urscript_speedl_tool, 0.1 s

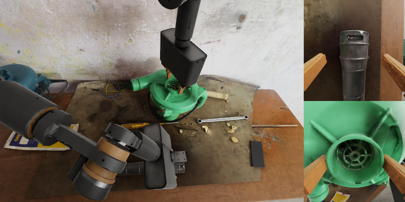R 75 356 318, 1 100 0, 47 -1 -88, 62. L 61 475 98, 39 92 4, 7 1 -100, 69. Base. Head 0 55. Camera 541, 0 82 57, 100 0 0

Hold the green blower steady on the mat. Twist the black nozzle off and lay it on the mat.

speedl(in_tool([0.013, 0.007, 0.000, 0.00, 0.01, -0.76]), a=5) # right
rq_move(181) # right
speedl(in_tool([0.000, 0.000, 0.000, 0.00, 0.00, 0.00]), a=5) # left
rq_move(7) # left
set_base([0.000, 0.000, 0.00])
set_head([0.00, 0.00])
